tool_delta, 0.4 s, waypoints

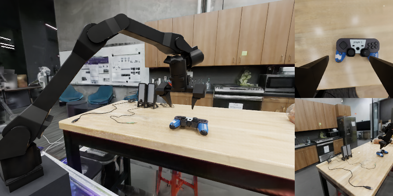R 137 136 557, 18 93 32, 87 0 -49, 86. Camera 242, 0 18 98, 100 1 0

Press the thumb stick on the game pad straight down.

R498495479500501500499
